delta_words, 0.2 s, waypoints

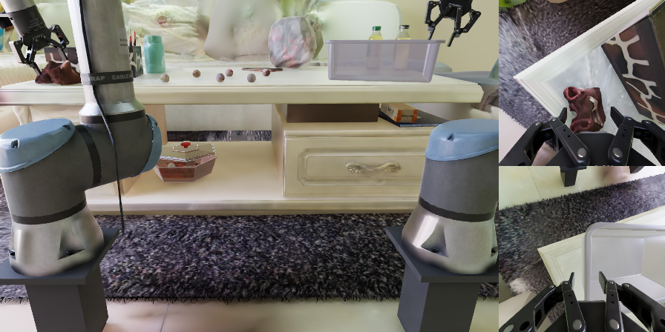R 547 10 1090, -24 97 8, -92 -25 31, 53. L -575 79 1085, 19 94 28, 54 -34 77, 88. Camera 121, 0 34 94, 100 1 0

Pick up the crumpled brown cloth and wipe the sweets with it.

R left 3 down 14 away 1 tipaway 0 close 1 L right 2 down 8 away 1 tipaway 0
